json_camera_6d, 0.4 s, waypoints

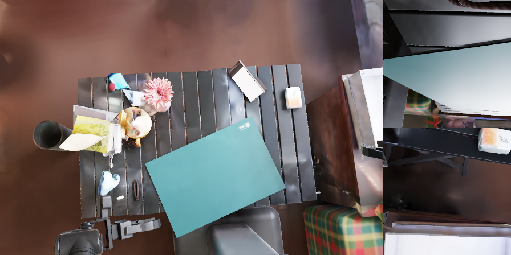R 572 60 1056, -13 -10 99, 98 -19 11, 48. L -127 339 1185, 90 -7 43, 41 -18 -89, 54. Camera 1257, 0 -13 -99
{"right": {"position": [0.572, 0.060, 1.056], "rotation": [-0.176, -0.977, -0.123, 0.976, -0.189, 0.112], "gripper": 0.048}, "left": {"position": [-0.127, 0.339, 1.185], "rotation": [-0.139, -0.982, 0.129, 0.413, -0.176, -0.893], "gripper": 0.054}}

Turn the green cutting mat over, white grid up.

{"right": {"position": [0.572, 0.060, 1.056], "rotation": [-0.174, -0.977, -0.123, 0.976, -0.188, 0.111], "gripper": 0.048}, "left": {"position": [-0.083, 0.334, 1.214], "rotation": [-0.138, -0.982, 0.130, 0.413, -0.177, -0.893], "gripper": 0.055}}
